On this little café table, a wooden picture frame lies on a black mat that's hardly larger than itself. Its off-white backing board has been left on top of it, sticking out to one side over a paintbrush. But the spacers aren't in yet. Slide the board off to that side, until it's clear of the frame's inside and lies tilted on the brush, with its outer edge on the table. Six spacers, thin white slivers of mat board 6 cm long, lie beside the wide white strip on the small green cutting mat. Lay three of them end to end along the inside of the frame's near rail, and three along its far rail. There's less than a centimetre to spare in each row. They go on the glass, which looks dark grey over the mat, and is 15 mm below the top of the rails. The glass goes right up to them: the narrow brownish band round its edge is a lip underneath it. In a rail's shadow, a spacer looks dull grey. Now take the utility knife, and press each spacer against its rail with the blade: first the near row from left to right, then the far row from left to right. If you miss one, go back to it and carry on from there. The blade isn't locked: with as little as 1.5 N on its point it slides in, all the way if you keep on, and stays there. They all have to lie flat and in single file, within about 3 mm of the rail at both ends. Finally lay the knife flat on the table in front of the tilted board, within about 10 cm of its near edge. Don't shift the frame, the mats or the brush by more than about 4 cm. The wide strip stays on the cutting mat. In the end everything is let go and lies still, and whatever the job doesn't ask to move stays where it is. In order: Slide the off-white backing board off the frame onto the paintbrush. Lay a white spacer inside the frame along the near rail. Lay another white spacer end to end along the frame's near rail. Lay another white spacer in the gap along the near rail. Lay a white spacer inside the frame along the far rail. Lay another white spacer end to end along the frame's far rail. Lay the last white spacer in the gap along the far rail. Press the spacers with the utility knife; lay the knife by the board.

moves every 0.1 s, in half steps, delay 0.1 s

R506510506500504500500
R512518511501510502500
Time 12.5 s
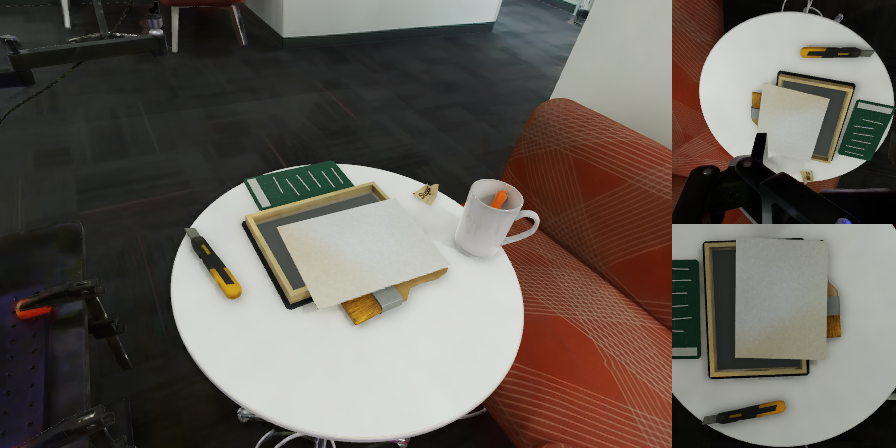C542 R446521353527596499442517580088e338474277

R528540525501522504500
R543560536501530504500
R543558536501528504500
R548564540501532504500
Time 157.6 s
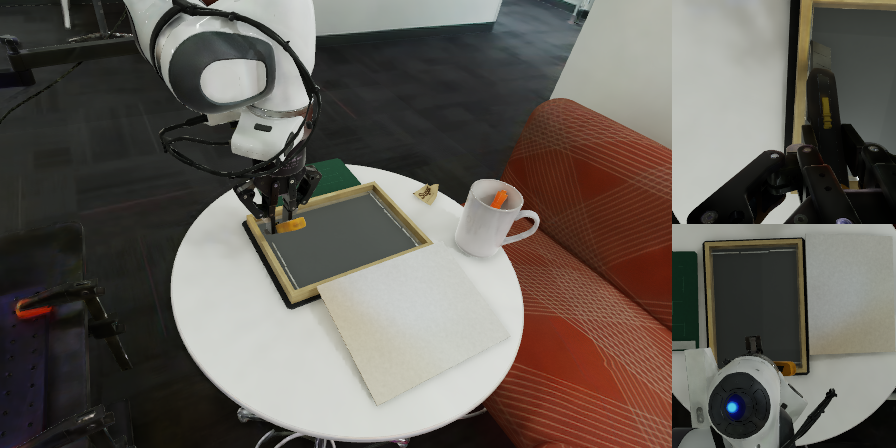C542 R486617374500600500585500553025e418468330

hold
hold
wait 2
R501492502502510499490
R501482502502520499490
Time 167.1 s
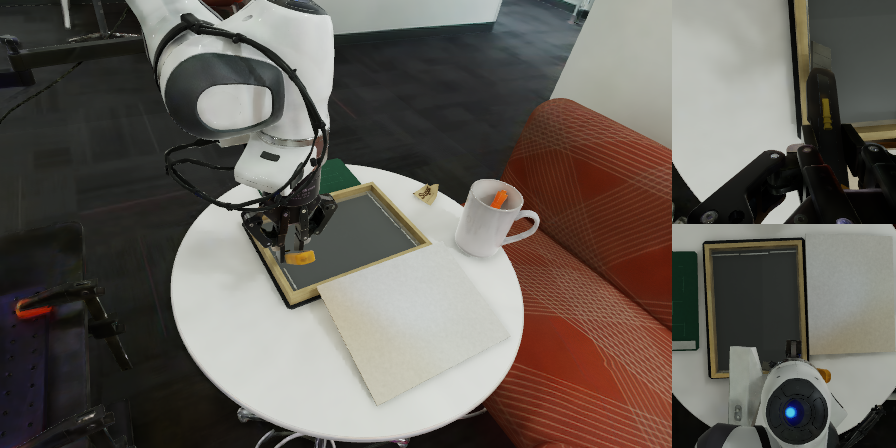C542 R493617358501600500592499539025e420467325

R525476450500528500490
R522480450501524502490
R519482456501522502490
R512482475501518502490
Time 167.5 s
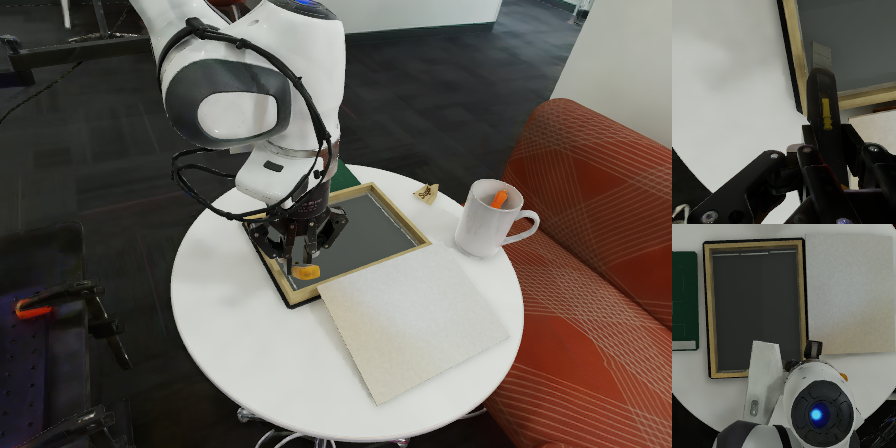C542 R496616351501600499595499531025e420467323

R511482483501516502490
R508484487502514503490
R508486487502514503490
R510486486502514503490
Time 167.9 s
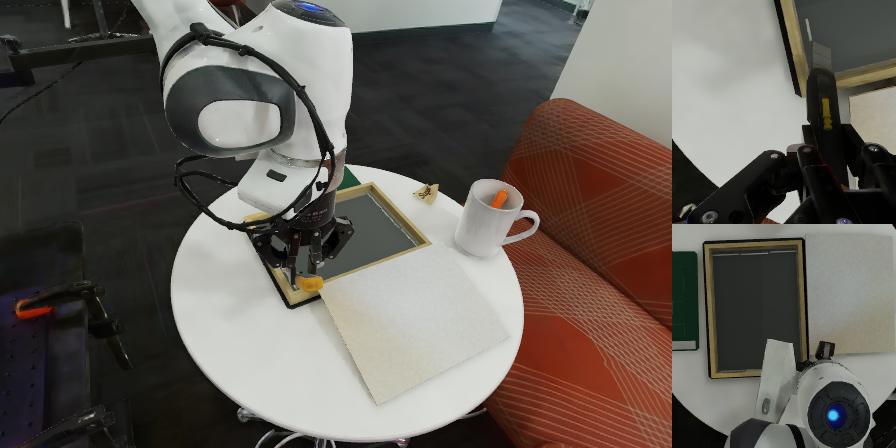C542 R498616347501600499596499527025e421467322

R510486486502514503490
R507492493501512502490
R505498497501510502490
R504498502501508502490
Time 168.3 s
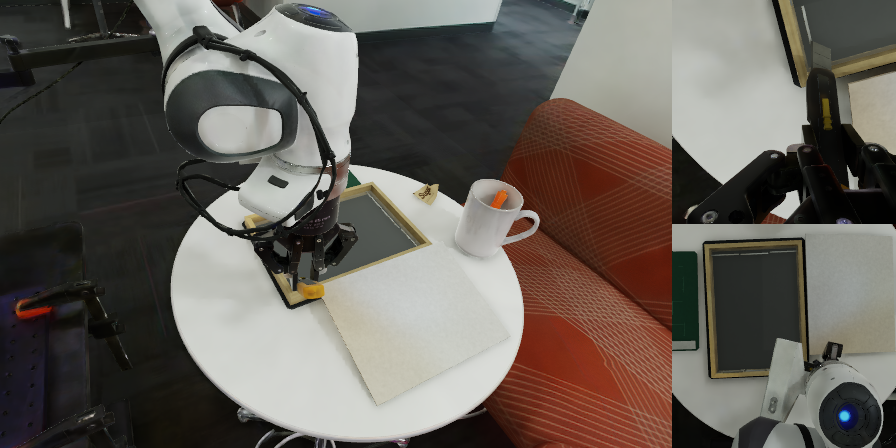C542 R498616345501600499597499524025e421467322

R505496504501508502490
R508496504503508501490
R508496504503508501490
R508496504503508501490
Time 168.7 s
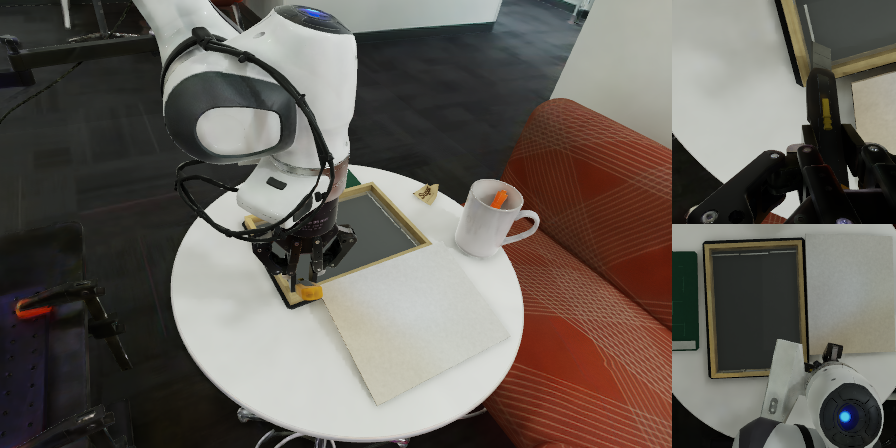C542 R498616344501600499597499524025e421467322

R509494503503506501490
R509494503
R509494503
R507496503
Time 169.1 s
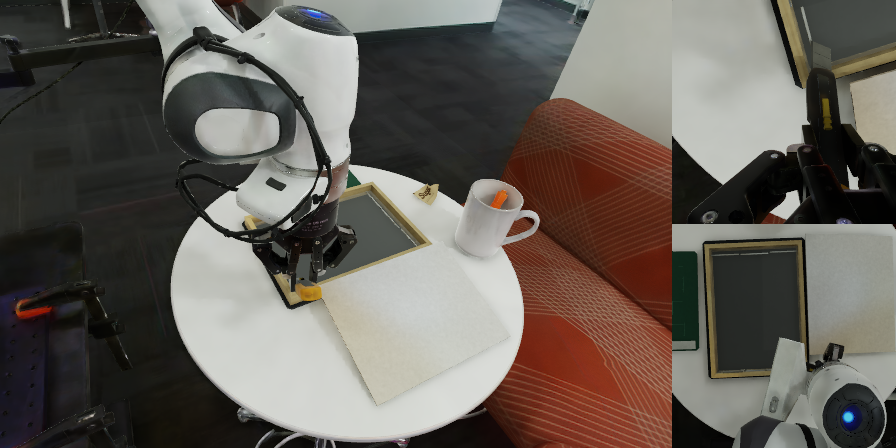C542 R498616345501600501598499521025e421467322

R504498502
hold
hold
hold
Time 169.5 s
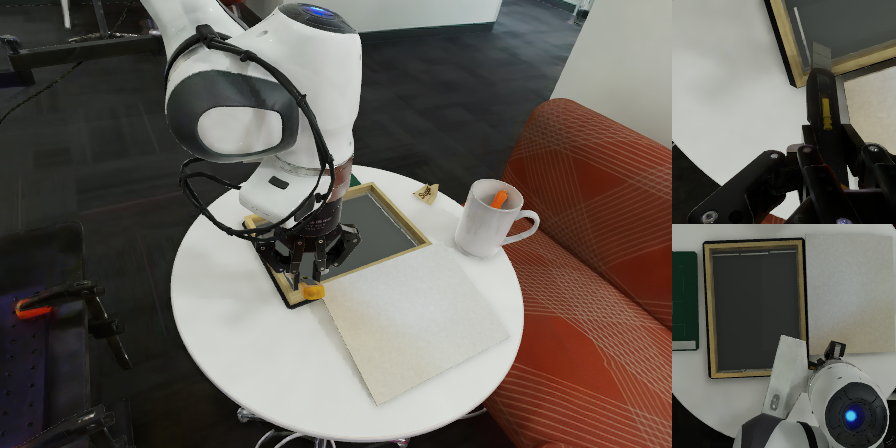C542 R499616345501600501598499521025e421467322

hold
hold
hold
hold
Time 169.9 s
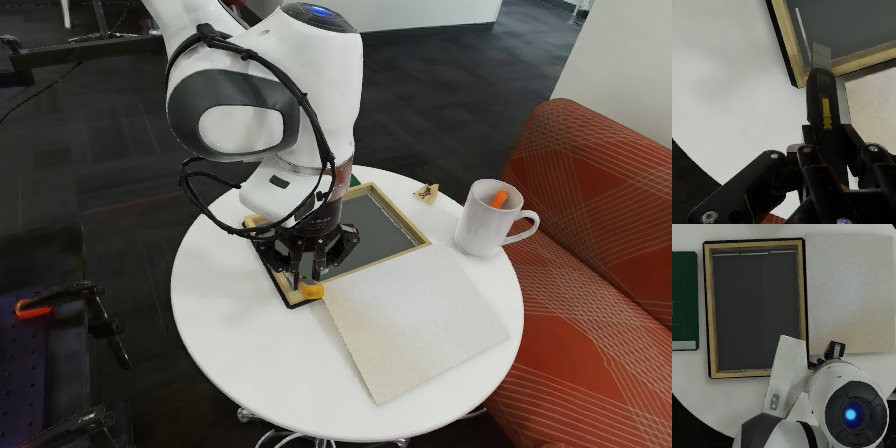C542 R499616345501600501598499521025e421467322

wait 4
R503502501
R501504502
R500504500
R500506500
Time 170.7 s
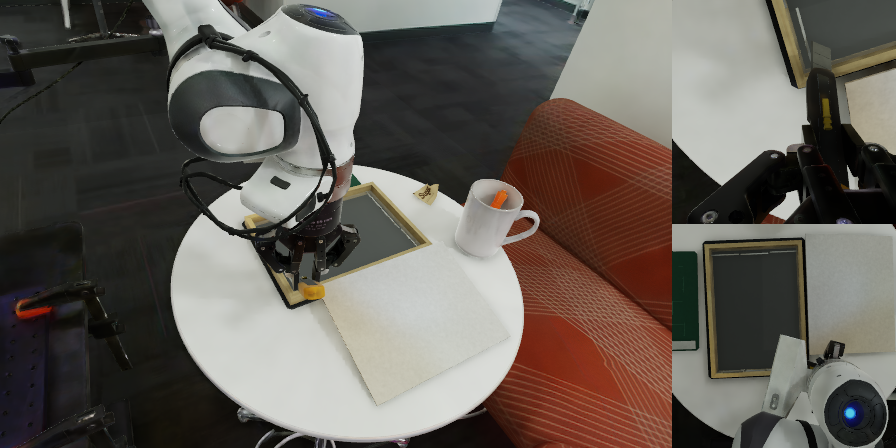C542 R499616345500600501598499521025e421467322

R500506500
R501506502
R503506501
R504504502
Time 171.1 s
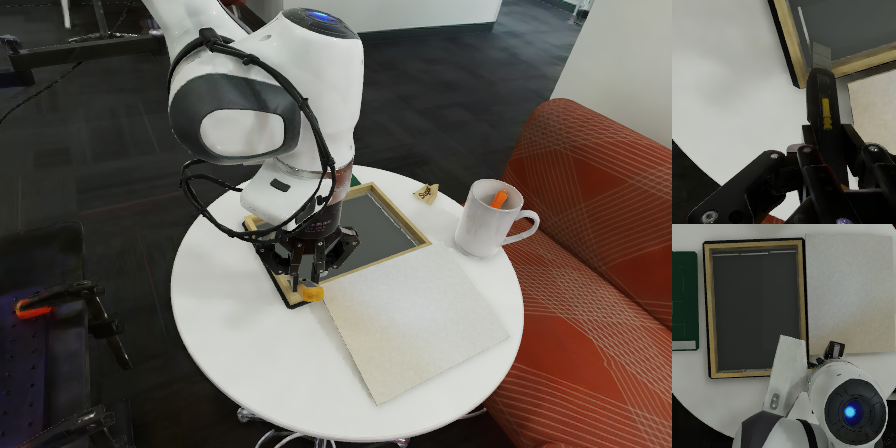C542 R499617345500600500598500521025e422467322

R504502502
hold
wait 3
R501500502499494498490
R501502502499486498490
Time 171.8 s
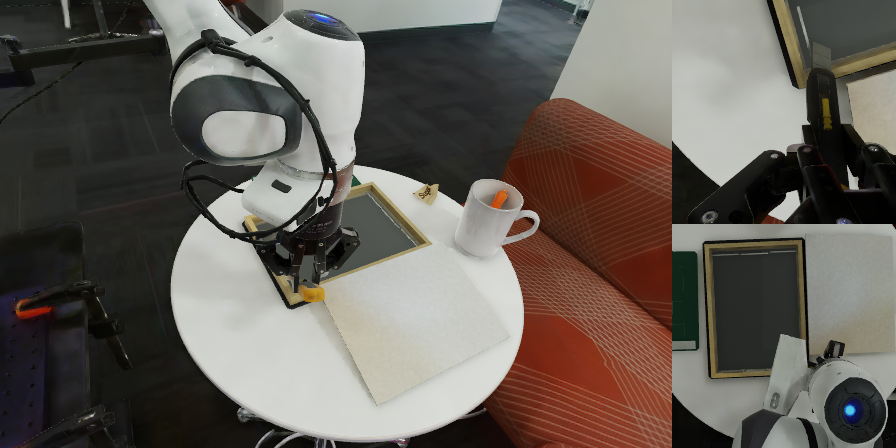C542 R499617345500600500598500521025e422468323

R501502502499478498490
R501502502499474498490
R501502502499474498490
R502502499499472498490
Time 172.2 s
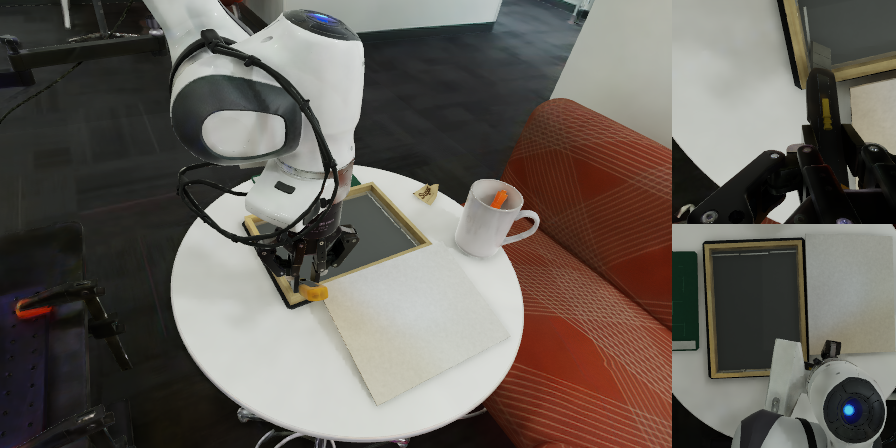C542 R499617345500600500595500532025e422468323

R503502498499480498490
R504502495499488498490
R504502492499494498490
R504502492
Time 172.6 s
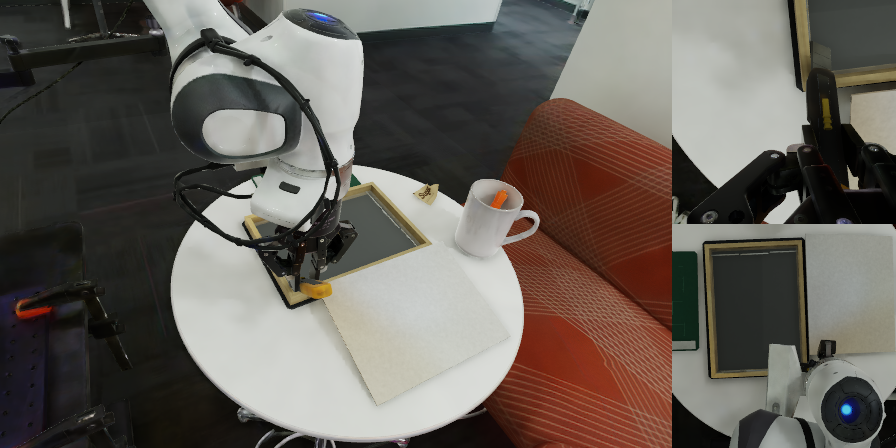C542 R498617346500600501592500539025e422468323

R504502492
R503502493
R503502493
R501502494
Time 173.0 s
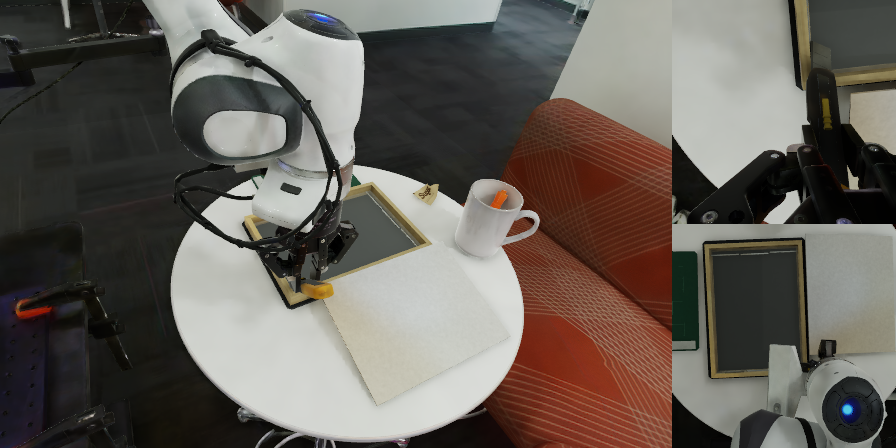C542 R499617346500600500592500540025e422468322

hold
hold
hold
hold
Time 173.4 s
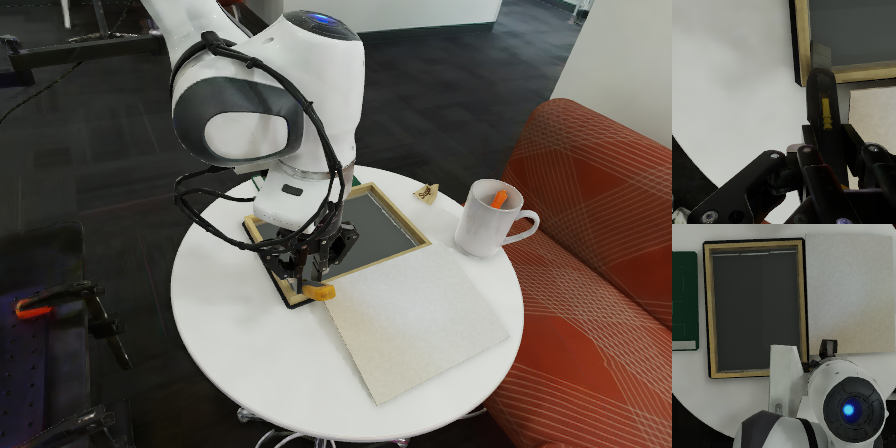C542 R499617345500600500591500541025e423468322

R497502499500496500490
R497502499500492500490
R497502499500492500490
R497502499500494500490
R496502498
R496502498
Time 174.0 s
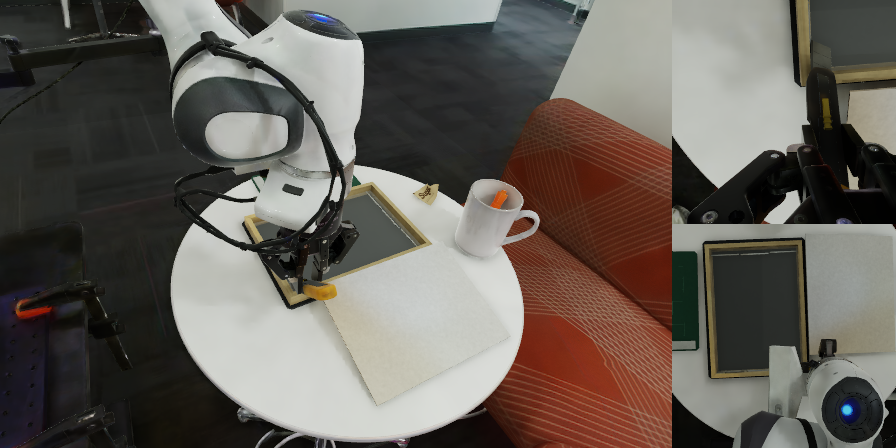C542 R499617345501600500591499542025e423468322

R496502498
R496502498
R496502498
R494502499
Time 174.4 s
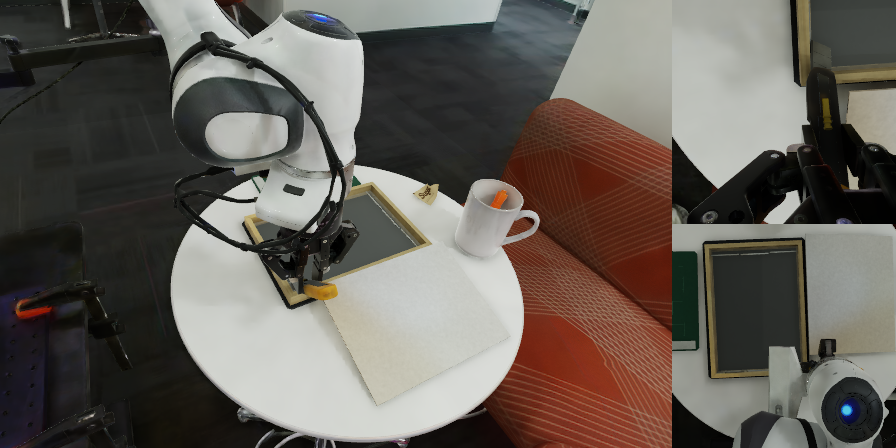C542 R500617345501600500590499544025e423468322

R494502499
R494502499
R494502499
R496500498
hold
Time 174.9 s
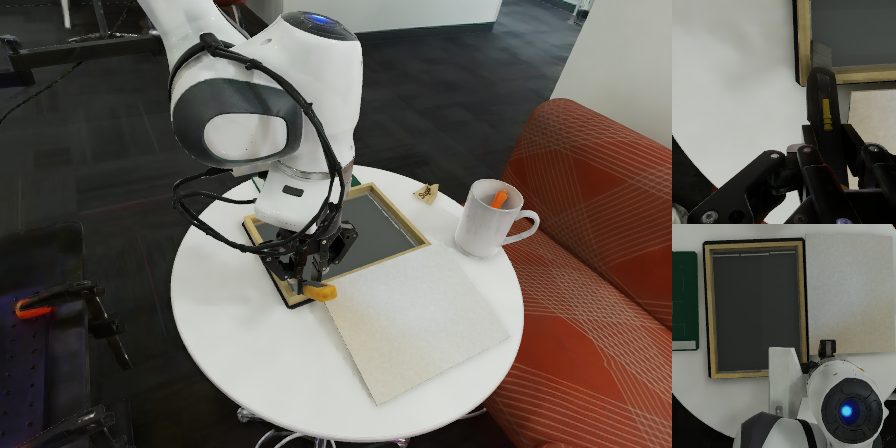C542 R499618345501600500590499544025e423468322

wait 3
R501488502501510502490
R501480502501520502490
R501466504500522500490
R503450508500520500490
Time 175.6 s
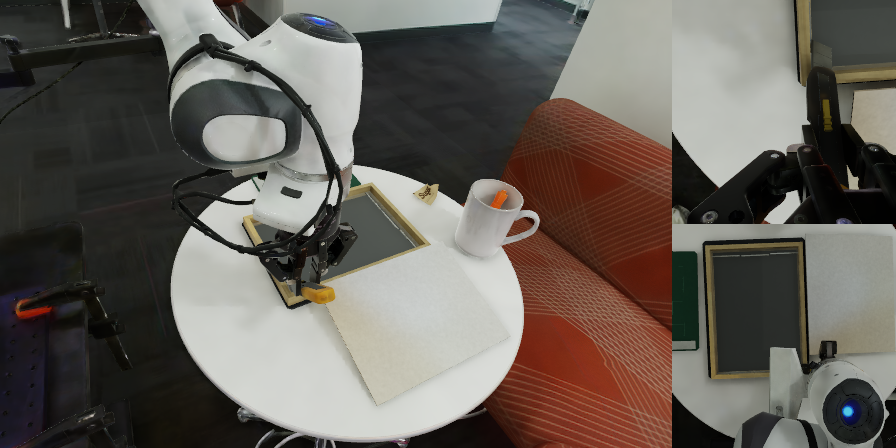C542 R499618344500600500591500541025e422468322

R505446526500498500490
R509446542500478500490
R514452558500462500490
R518460564500452500490
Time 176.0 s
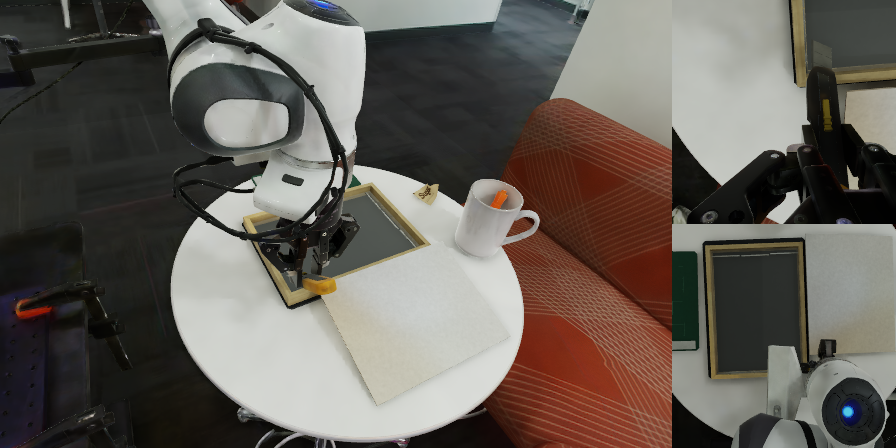C542 R499614347500600500590500544025e421467321

R521468565500448500490
R522474562497446499490
R525480560497446499490
R528486561497446499490
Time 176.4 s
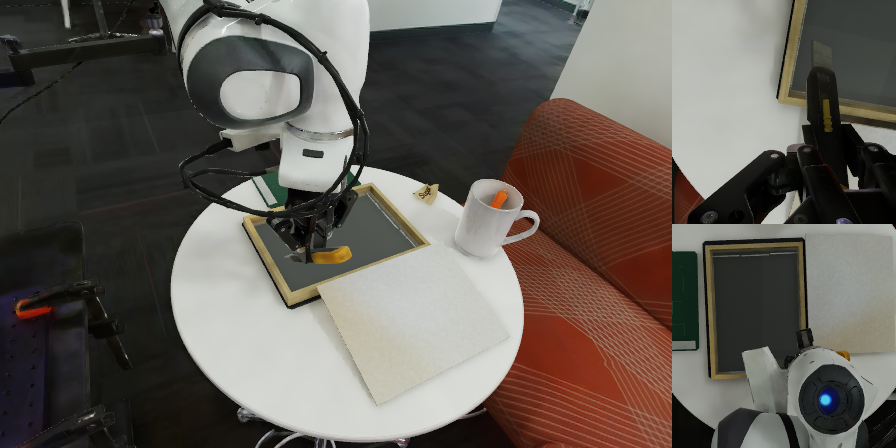C542 R500610356500600502573499569025e420467322

R529492562497446499490
R531496561497444499490
R532496560496444501490
R532496560497446502490
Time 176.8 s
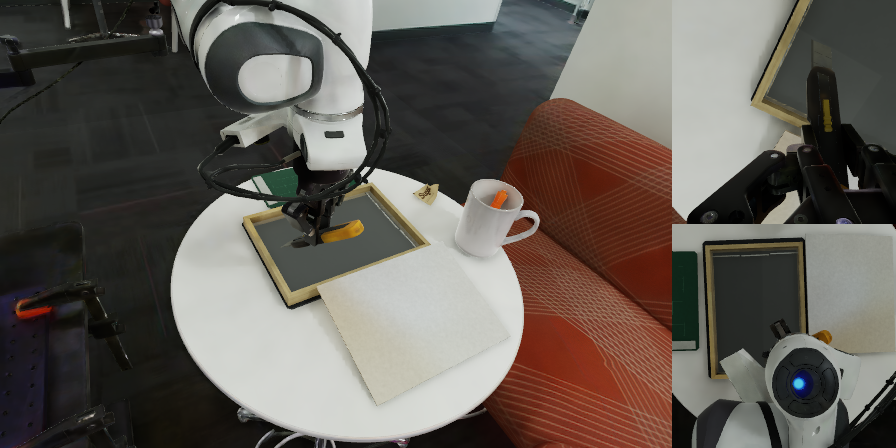C542 R502610365501600502550498587025e422468324

R535494561497446502490
R535494561497446499490
R535494561497444499490
R533494562497444499490
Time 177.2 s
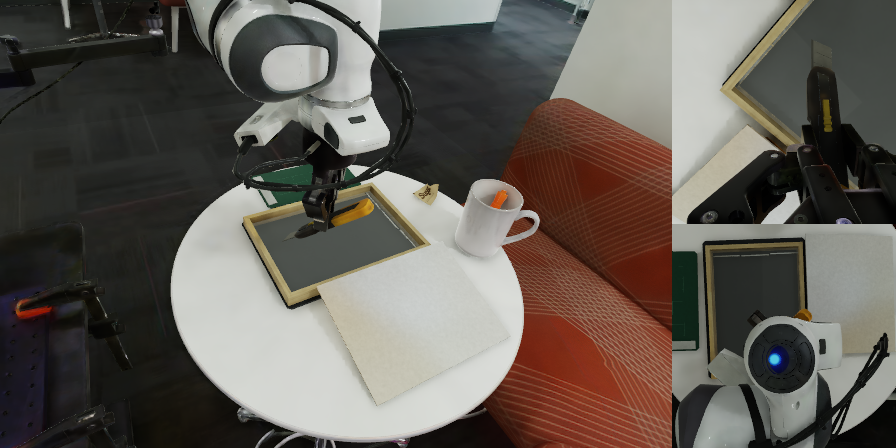C542 R504610372500600502527498596025e425471326

R533494562497446499490
R533494562497446499490
R533494562497446499490
R532494563497446499490
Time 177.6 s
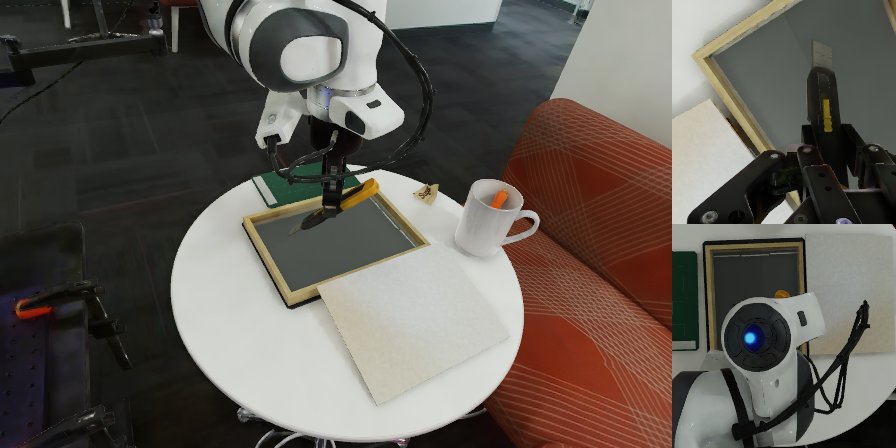C542 R507610381500600502498498600025e428473329

R532494563497446499490
R532494563497446499490
R533494562497444499490
R535494563497444499490
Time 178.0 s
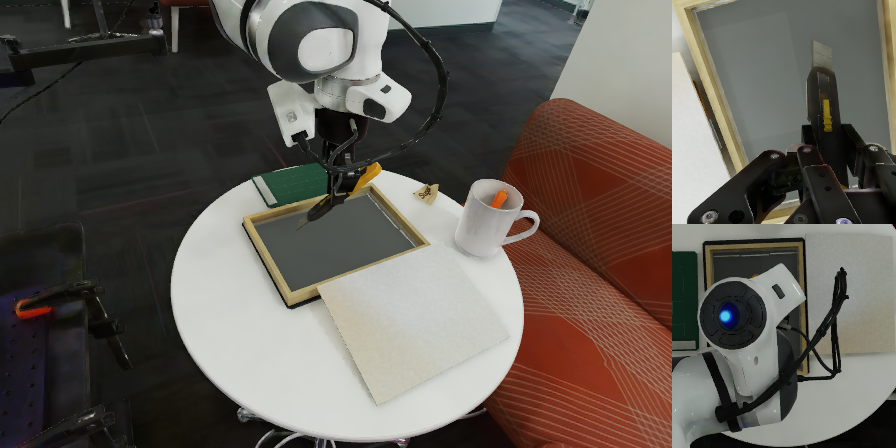C542 R509610389500600502470498595025e431476331

R535494563497446499490
R535494563497446499490
R533494565497446499490
R533494565497446499490
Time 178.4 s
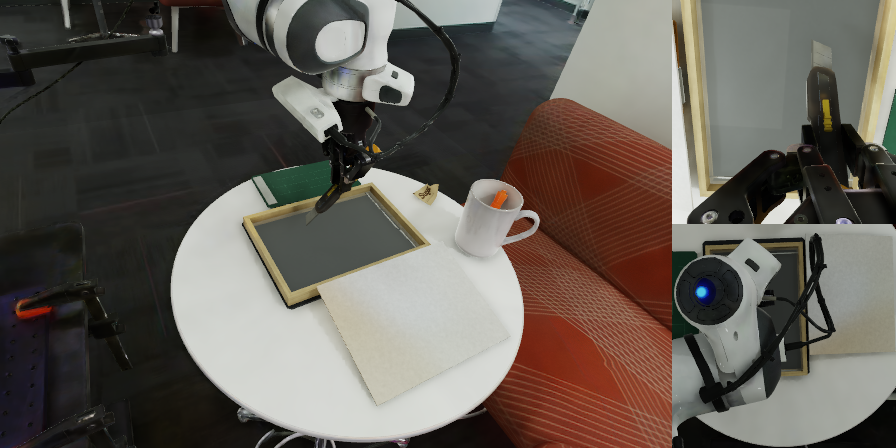C542 R511610397499600502444498583025e434480333

R533494565497446499490
R533494565497446499490
R535494563497446499490
R535496563497446499490
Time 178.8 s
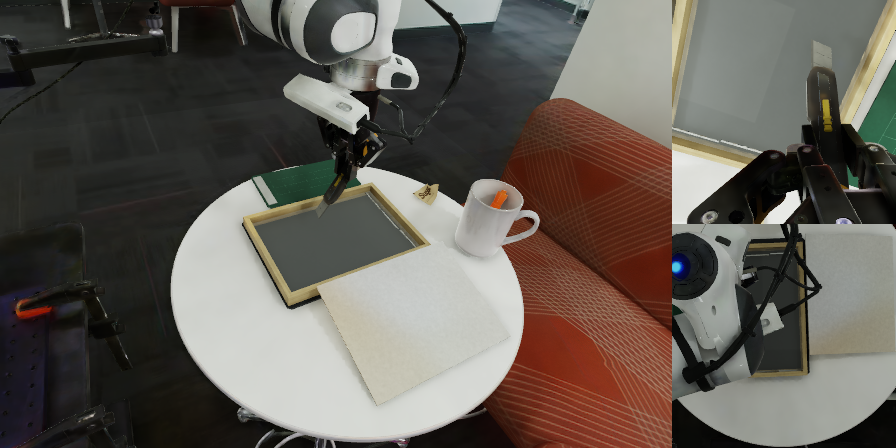C542 R513610406499600501423498563025e437485335

R536496565497446499490
R534496566499446498490
R534496566499446498490
R533496565499446498490
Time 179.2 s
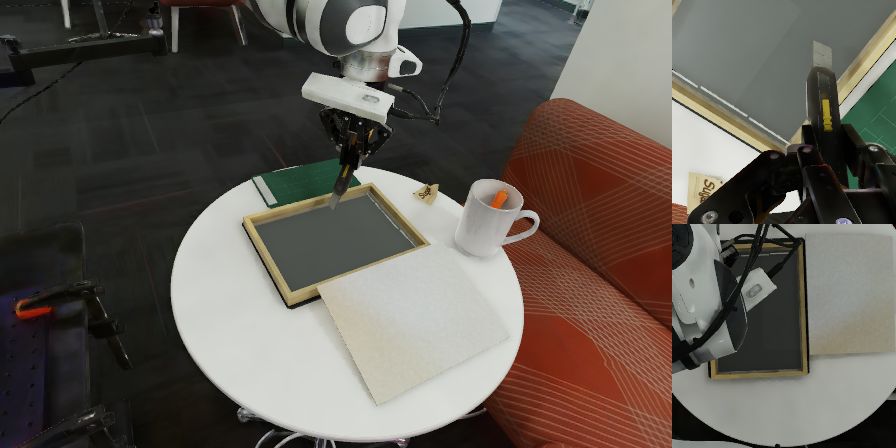C542 R516610414498600501408498539025e441490338

R533494565498446497490
R534494566498446497490
R532496567498446497490
R531496566497448499490
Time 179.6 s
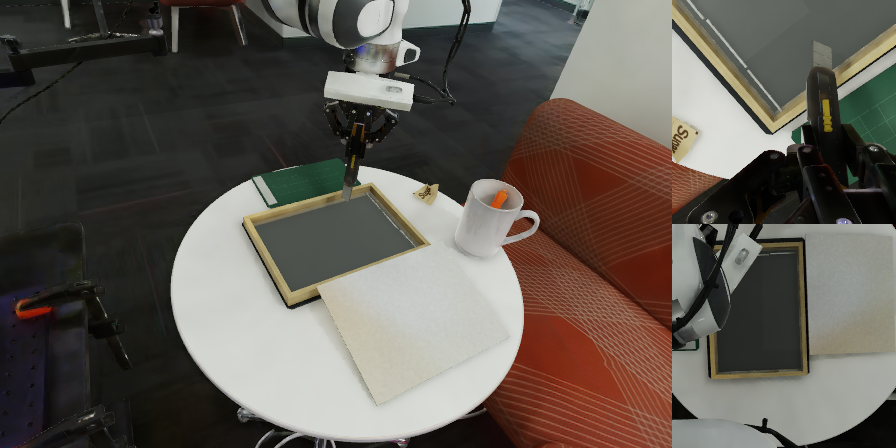C542 R519610423498600501400498507025e444498341

R527498552496464498490
R526504547498464497490
R523508542498460497490
R519506536498468497490
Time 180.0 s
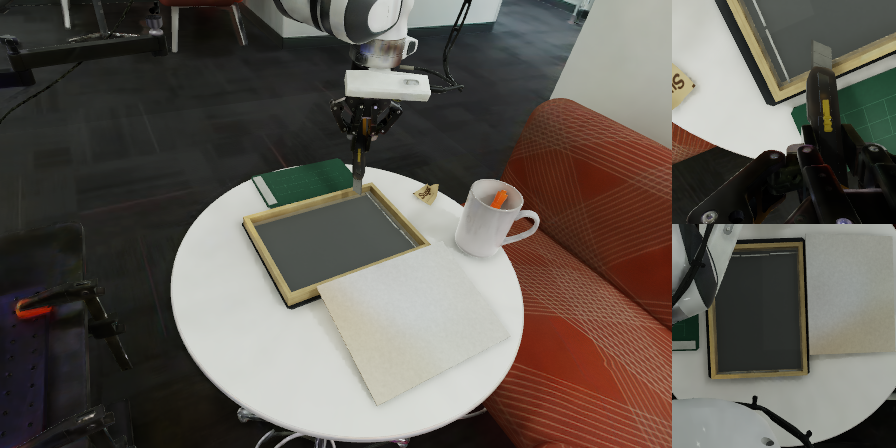C542 R521611429498600501401498485025e446504343

R516510528498476497490
R513512520497482495490
R512512514495484496490
R508508512495488496490
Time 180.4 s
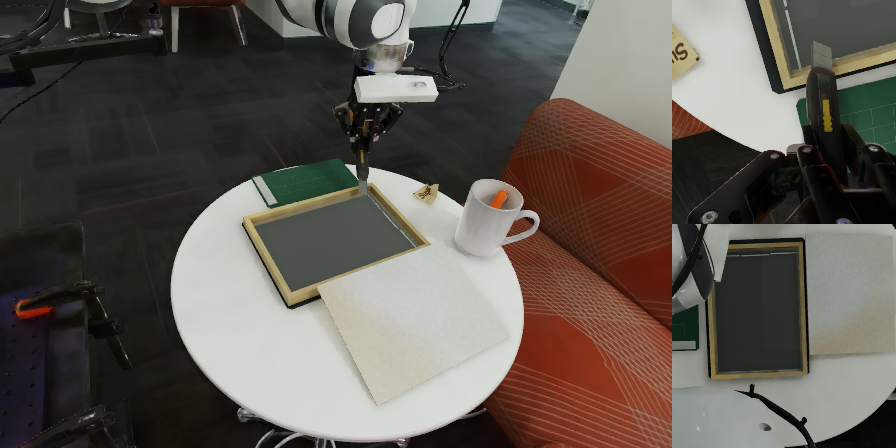C542 R522614431497600501404498473025e447508345

R508508512495492496490
R508508512497496495490
R508508512
R508504512
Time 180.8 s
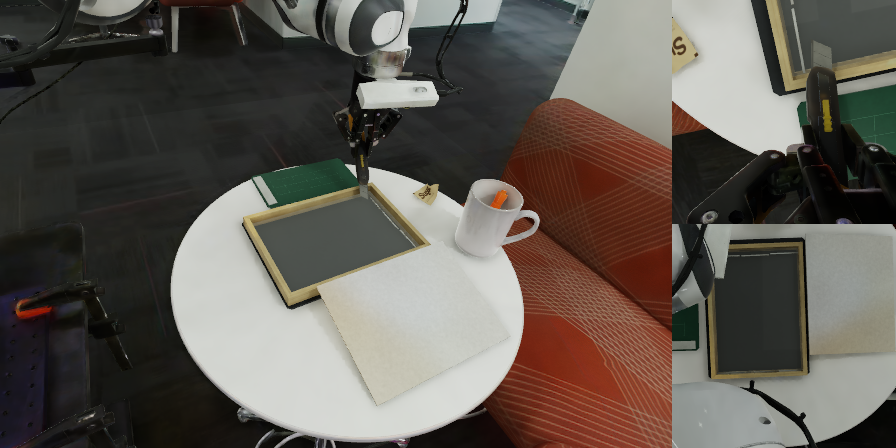C542 R522616431497600501405497470025e448510345

R509500513
R509496513
R510494515
R510492515
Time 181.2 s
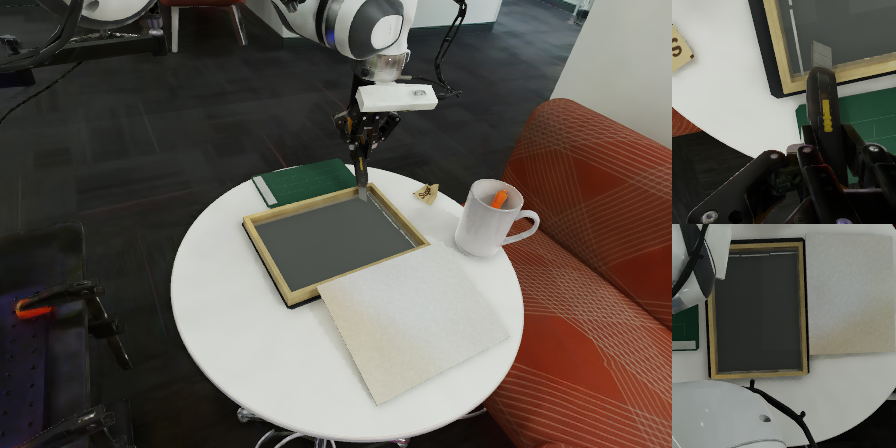C542 R522617431497600500405497470025e448511345

R508494512
R504498507
hold
R503502498
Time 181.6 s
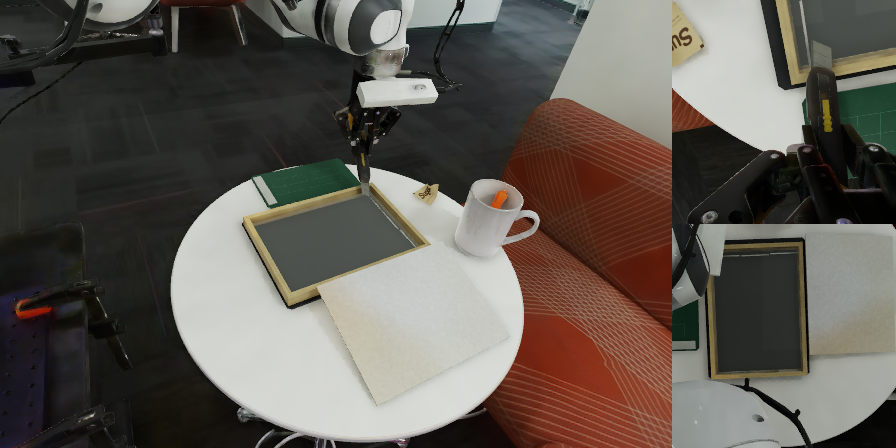C542 R522616433499600501405499469025e447511346

R502500496
R501500494
R499498496
R498498497
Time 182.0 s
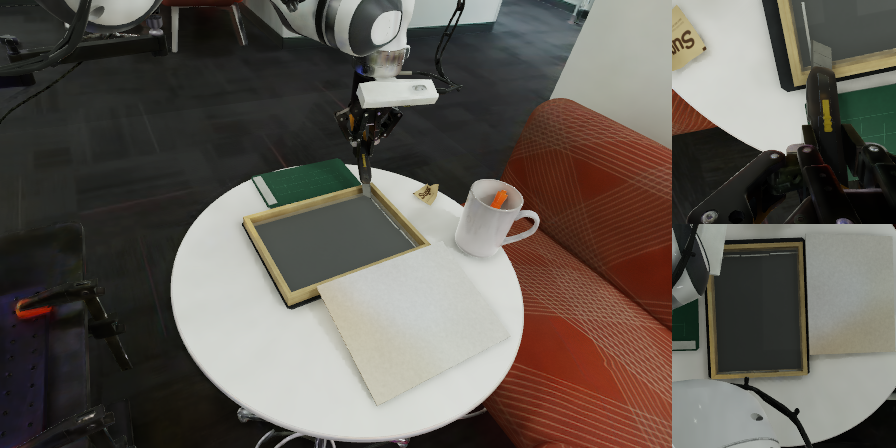C542 R523617433500600500405500470025e447512347

R496498498
R496498498
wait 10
R499498498
R501500497
R501502497
R499504496
R498506497
R498506497
R499506498
R499506498
R497506499
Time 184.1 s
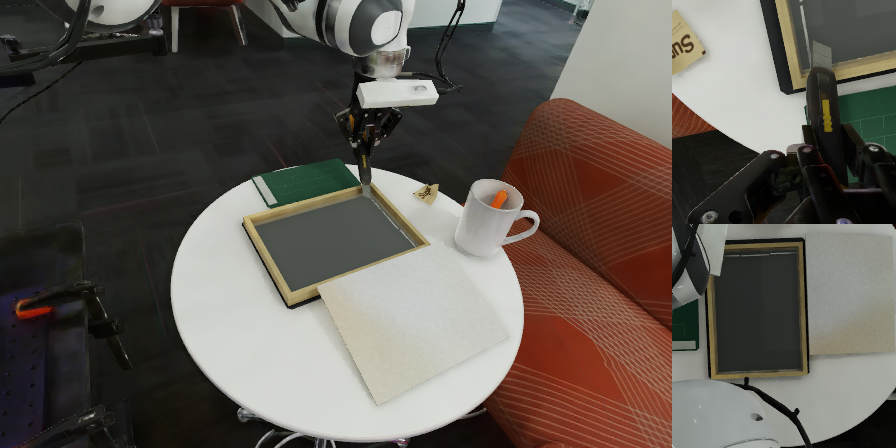C542 R523617432500600499404500470025e447512347

R497506499
R497506499
hold
hold
hold
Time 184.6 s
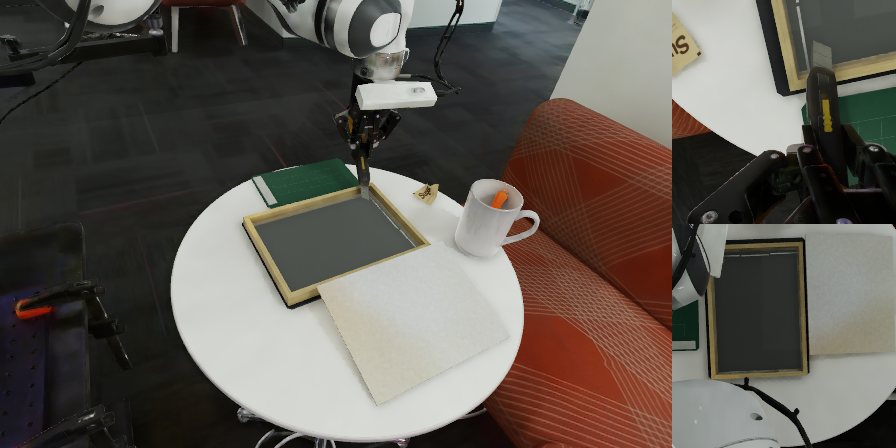C542 R522618432499600499405499470025e447512347

hold
hold
hold
hold
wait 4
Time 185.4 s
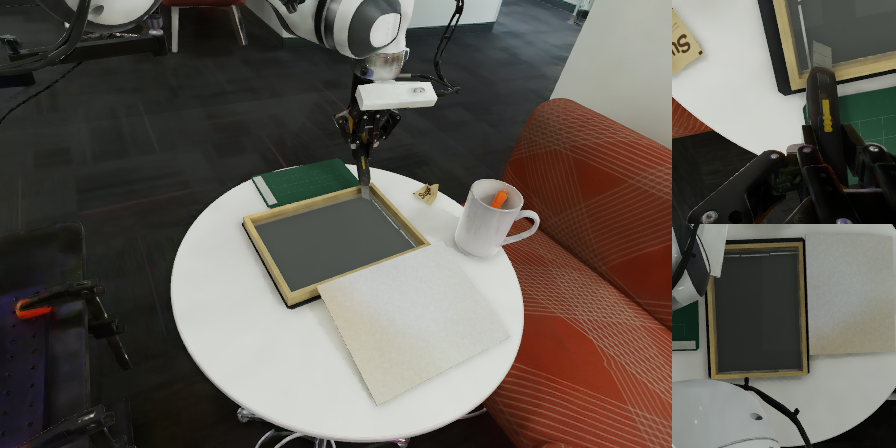C542 R523618432500600499405499470025e447512347

hold
R502500499501494502490
R502500499501486502490
R500500500501480502490
R498500501499476503490
R497500502499472503490
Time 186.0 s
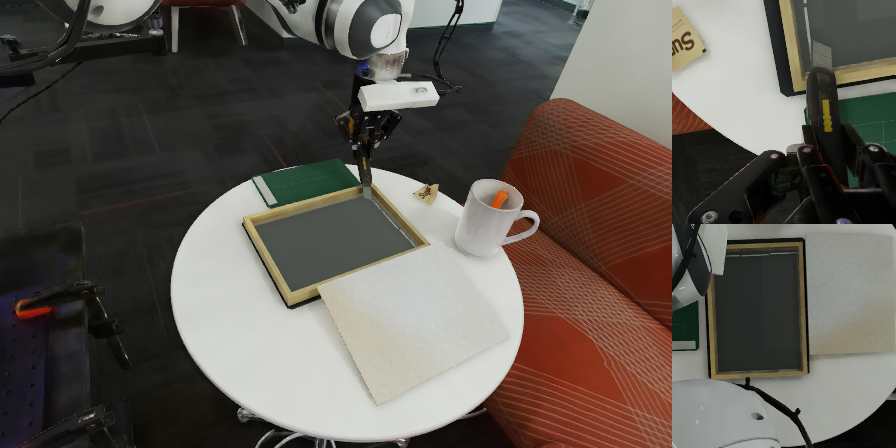C542 R523618432500600499406500465025e448512347

R495500503499472503490
R495500503501472504490
R495502503501472504490
R494502502501478504490
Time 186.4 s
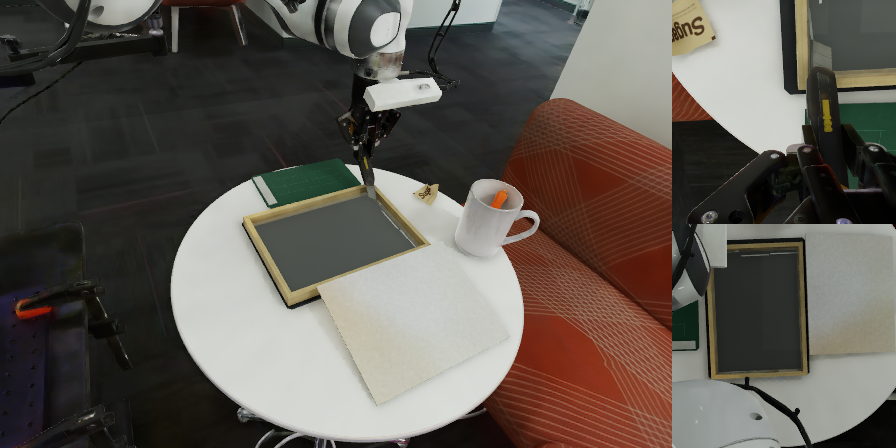C542 R523617432501600499412501453025e448512347

R494502502501486504490
R494502502502492506490
R495502503502494506490
R495502503502494506490
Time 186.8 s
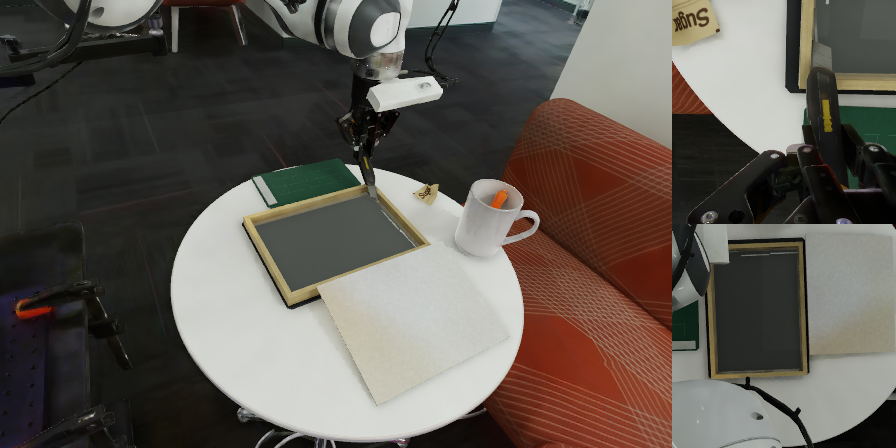C542 R523617432501600499414501449025e448512346

R495502503501496504490
R497502502
R498504501
hold
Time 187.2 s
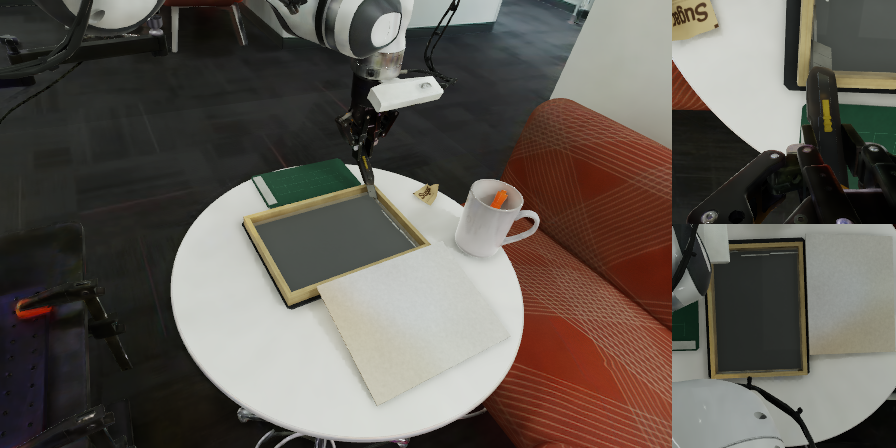C542 R522617432500600499415499448025e448512346

hold
R504502502
R504502502
hold
